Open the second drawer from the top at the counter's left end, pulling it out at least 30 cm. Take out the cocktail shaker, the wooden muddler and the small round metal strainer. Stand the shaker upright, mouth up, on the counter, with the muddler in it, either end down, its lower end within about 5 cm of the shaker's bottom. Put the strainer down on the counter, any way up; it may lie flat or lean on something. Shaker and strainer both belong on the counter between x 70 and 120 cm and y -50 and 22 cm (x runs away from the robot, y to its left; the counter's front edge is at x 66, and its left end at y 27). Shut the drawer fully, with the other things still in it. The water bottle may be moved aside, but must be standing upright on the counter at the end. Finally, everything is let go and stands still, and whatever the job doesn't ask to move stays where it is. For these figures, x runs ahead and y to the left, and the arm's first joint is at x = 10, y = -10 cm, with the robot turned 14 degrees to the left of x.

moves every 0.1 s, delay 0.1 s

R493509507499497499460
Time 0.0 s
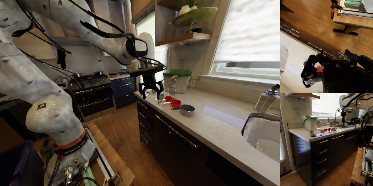C524 R514560352506597475416518551088e408459316

R485519513497493498460
R472536526494487496460
R461549535492482493460
R453557541491479491464
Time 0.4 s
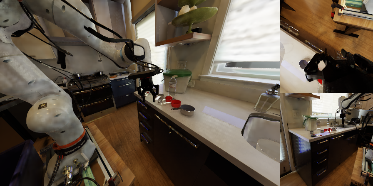C524 R509566356508596472412520544059e408459317

R449561542491478491475
R450561543492478491485
R453561543492478491495
R458561548494477492500
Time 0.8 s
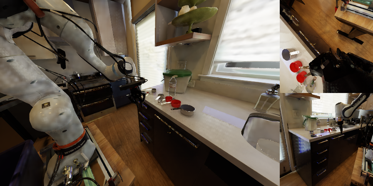C524 R494584369523591466407531520028e408459321

R462561552495477492500
R468561559497476493500
R473561565499476494500
R482560572502475495500
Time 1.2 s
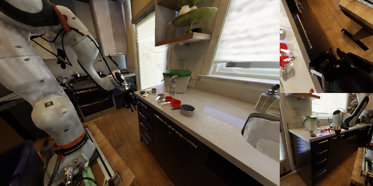C524 R482601384539587469408539494028e414461333

R490558579504475496500
R500554586507476497500
R506552590509476498500
R511548590511477499500
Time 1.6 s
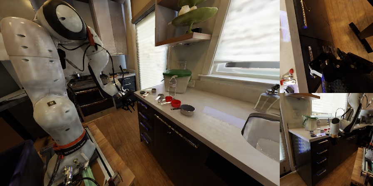C524 R477616405550585485415544470028e425467349

R514546588511478500500
R514538574510482500500
R513532561508486500500
R510521540506491500500
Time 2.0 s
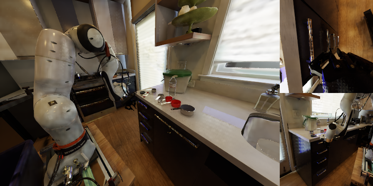C524 R479627427551586504424548456028e434476362

R506511525504495500500
R504504515503498500500
R503500510
R503498508
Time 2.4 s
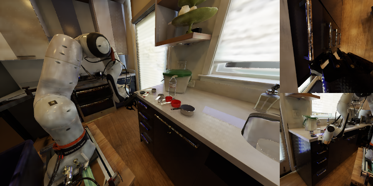C524 R480632434551586509426549453028e438481367

R503498507
R503499505
R502500503
hold
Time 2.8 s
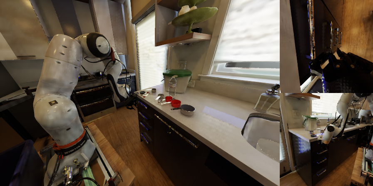C524 R481631435551585511426550454028e438481367

hold
hold
hold
hold
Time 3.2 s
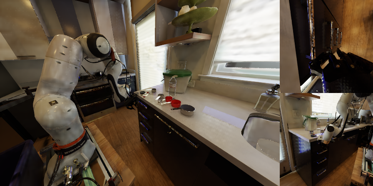C524 R481632436551585511426550454028e438482368

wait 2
R507513501
R515527503
R524543505
R529556507
R529556508
